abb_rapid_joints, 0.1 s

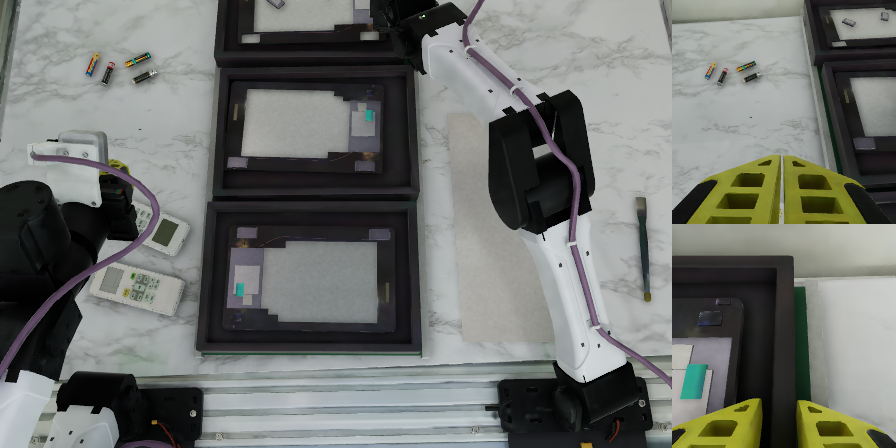R joints 24 147 123 -18 17 15, 635 -98 55, 77 -1 -64, -2 -100 -1, 17. L joints -3 42 34 -21 0 1, 285 278 204, 87 -8 -48, -10 -100 -1, 0. Camera -1 -2 856, 30 2 -95, -2 -100 -3
T_ROB_R: MoveAbsJ [23.7,147.0,123.0,-18.0,17.3,15.3], vmax, fine, tool0;
T_ROB_R: g_MoveTo 17.3;
T_ROB_L: MoveAbsJ [-3.4,41.9,34.3,-21.1,0.1,1.1], vmax, fine, tool0;
T_ROB_L: g_MoveTo 0.0;

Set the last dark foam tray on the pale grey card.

T_ROB_R: MoveAbsJ [23.7,146.7,123.0,-19.7,17.2,15.4], vmax, fine, tool0;
T_ROB_R: g_MoveTo 17.4;
